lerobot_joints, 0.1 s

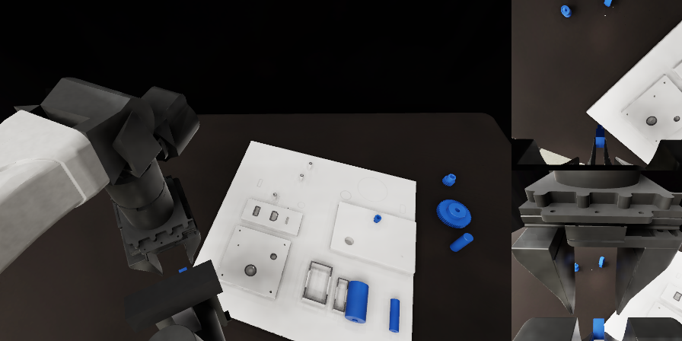R joints 56 97 44 31 29 11, 310 71 84, 86 39 -33, 42 -91 1, 9. L joints -24 117 112 -83 -3 -48, 325 81 136, 4 3 -100, 42 -91 -1, 40. Camera 175 -36 559, 59 0 -80, 0 -100 -1
{"right_j1.pos": 55.7, "right_j2.pos": 97.5, "right_j3.pos": 43.5, "right_j4.pos": 31.3, "right_j5.pos": 29.0, "right_j6.pos": 11.0, "right_grip.pos": 13, "left_j1.pos": -23.7, "left_j2.pos": 117.0, "left_j3.pos": 111.7, "left_j4.pos": -83.4, "left_j5.pos": -2.5, "left_j6.pos": -48.4, "left_grip.pos": 54}

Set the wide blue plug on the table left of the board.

{"right_j1.pos": 55.7, "right_j2.pos": 97.5, "right_j3.pos": 43.5, "right_j4.pos": 31.2, "right_j5.pos": 29.0, "right_j6.pos": 11.0, "right_grip.pos": 0, "left_j1.pos": -23.6, "left_j2.pos": 117.0, "left_j3.pos": 107.9, "left_j4.pos": -79.2, "left_j5.pos": -2.6, "left_j6.pos": -48.2, "left_grip.pos": 54}
